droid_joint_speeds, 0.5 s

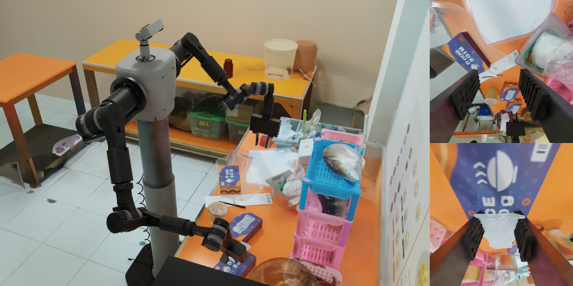R joints -62 57 87 -73 50 99 104, 582 -480 93, 8 31 -95, -95 31 2, 33. L joints -136 -95 141 -87 -44 107 -146, 545 102 261, -2 -22 -98, 99 -14 1, 47. Camera 861 -1478 1359, -28 78 -56, 94 34 0

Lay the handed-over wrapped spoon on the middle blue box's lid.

[-0.03, -0.03, 0.04, 0.01, 0.00, -0.02, -0.05, 0.65, 0.00, 0.00, 0.00, 0.00, 0.00, 0.00, 0.00, 0.40]
